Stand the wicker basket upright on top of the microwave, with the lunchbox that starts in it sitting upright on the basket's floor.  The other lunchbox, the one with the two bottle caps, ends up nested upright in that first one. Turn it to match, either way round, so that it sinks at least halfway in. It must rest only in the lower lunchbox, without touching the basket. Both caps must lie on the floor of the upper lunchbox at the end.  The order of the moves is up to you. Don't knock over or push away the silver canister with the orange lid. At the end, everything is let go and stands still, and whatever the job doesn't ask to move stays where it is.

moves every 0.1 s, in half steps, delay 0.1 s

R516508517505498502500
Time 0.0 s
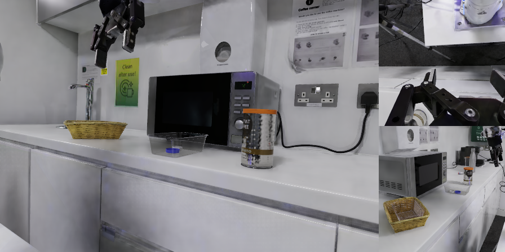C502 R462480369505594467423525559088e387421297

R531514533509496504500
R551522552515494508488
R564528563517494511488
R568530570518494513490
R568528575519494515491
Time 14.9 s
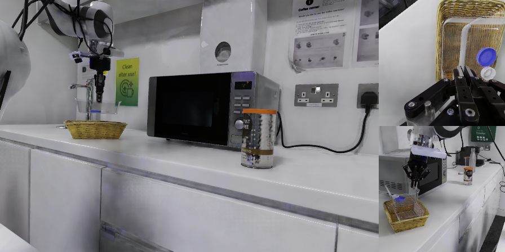C502 R411495488493598519463480591008e418411357

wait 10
R501506488
R501512481
R501522477500502500492
R501528477
R499524482
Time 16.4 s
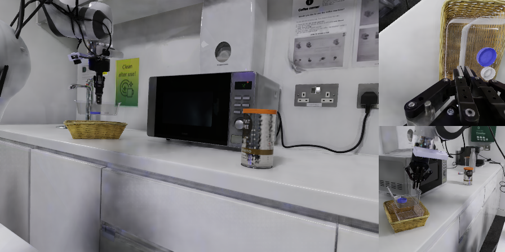C502 R411497486494598518463481591008e417411356

R498522488
R498520492
R497518495
R496518497
R497518499
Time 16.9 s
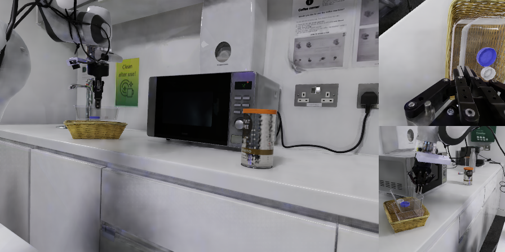C502 R412502483494598518463481591008e417410355

R496518500
R496516502
R495512503
R496508505
R496504505
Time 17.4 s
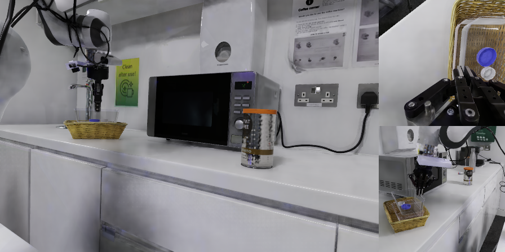C502 R412505483494598518463481591008e417410355

R496502505
R496502505
R496502505
R496502505
R496502505
R496502505
R497502504
R497502504
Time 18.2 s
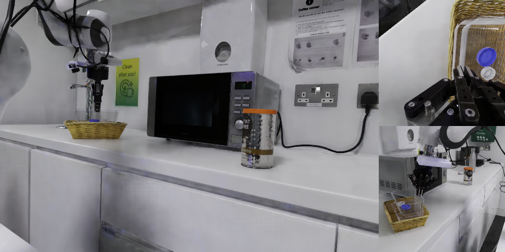C502 R412505483494598519464480591008e417411355

R497500504
hold
hold
R499498503
R499498503
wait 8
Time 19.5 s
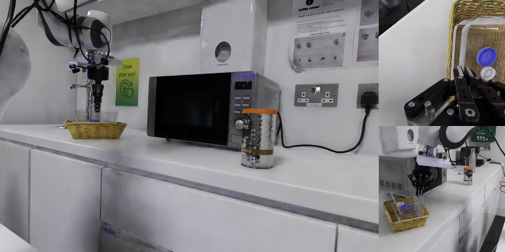C502 R411505483493598519464480591008e417411355

hold
R499502498
R499504498
R502506499
R502508499
R502510499
R502512499
R501514502
R499518507
R496520514
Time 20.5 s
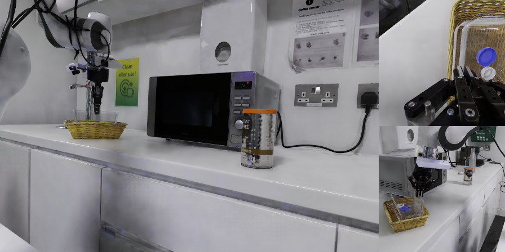C502 R411507483493598518464481591008e417411356

R493520520
R494518526
R493516529
R495510525
R498510522
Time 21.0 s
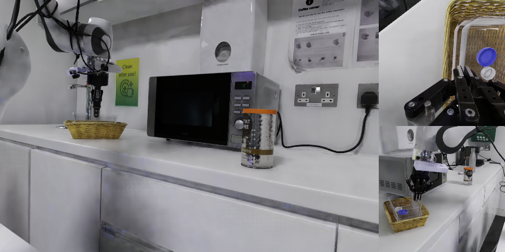C502 R409510486491598518463480591008e418412360

R501510518
R502512512502504495492
R503514510502504495492
R504516507502504495492
R506516506502504495492
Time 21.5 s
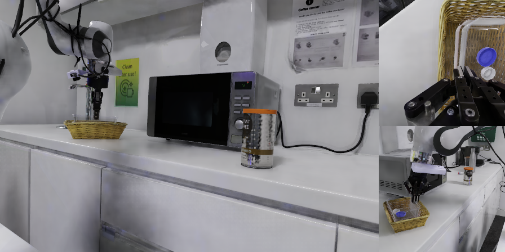C502 R408512488490598518463480591008e419413362

R505516504502504495492
R506516503501504493492
R505512502501504493492
R505510502501504493492
R505510502502504495492
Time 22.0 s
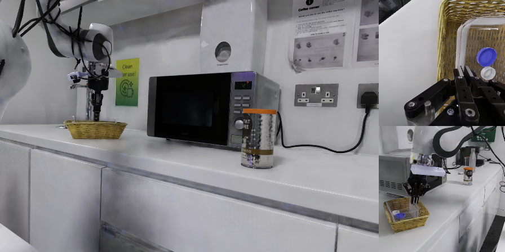C502 R408513489490598518464480591008e419414363

R505510502502504495492
R504510500502502495492
R506510499502502495492
R505508497
R505508497
R504508495
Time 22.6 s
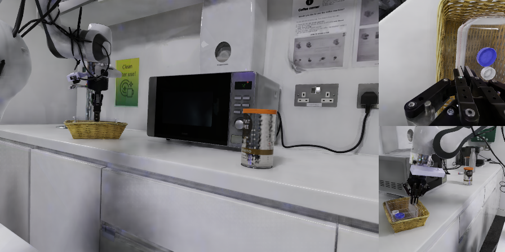C502 R409514489492598519464479591008e419414363

R504508495
R503506494
R503506494
R501502497500500500514
R499500498500500500508
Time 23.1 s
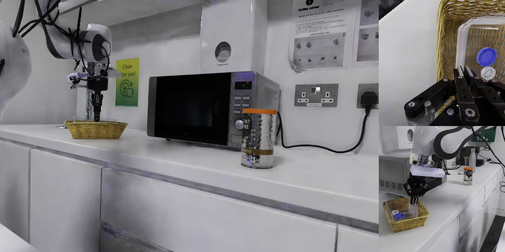C502 R409514490492598519464479591008e419414363

R502476495500500500509
R502450492
R510440476505500502509
R518438461506498503508
R520444448507498505506
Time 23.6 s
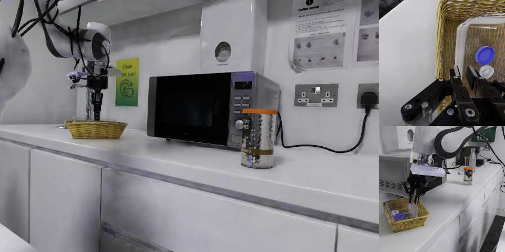C502 R409512489493598521464478591022e419413362

R520456441508496507500
R515466451507496505500
R513478457507496505500
R510484463507496505500
R510490467507496505500
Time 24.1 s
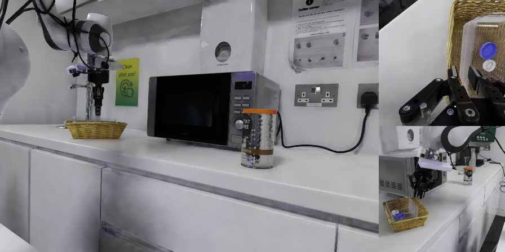C502 R412507483492597524464475590025e417410354

R511490469507496505500
R509488470507496505500
R509486470507496505500
R507484476507496505500
R506482478505496504500
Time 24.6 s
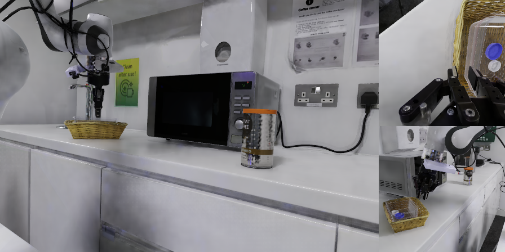C502 R413509480490596527464472589025e416409350

R505480484505498504500
R502480487505498504500
R501480490505498504500
R501480490
R502482492
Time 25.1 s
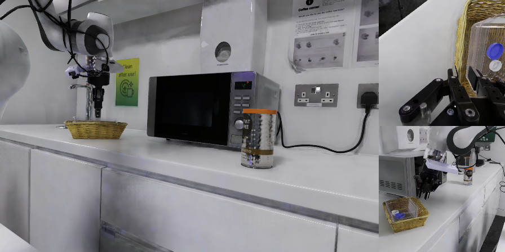C502 R414509479489595528464470589025e415409348

R501488493
R500494496
hold
hold
hold
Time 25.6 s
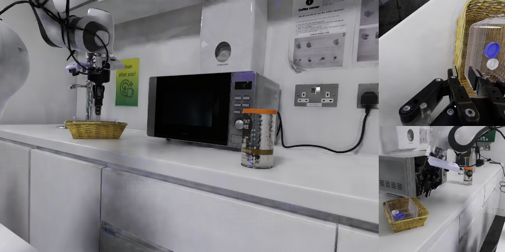C502 R414506478488595530464468588025e415408346

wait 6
R497516506
R495528512
R493536517
R492538523
R491528525
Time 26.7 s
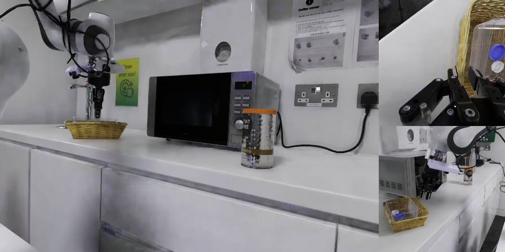C502 R414510477488595527464470588025e415409348

R489522526
R489518526
R491510525
R491510525
R493512524
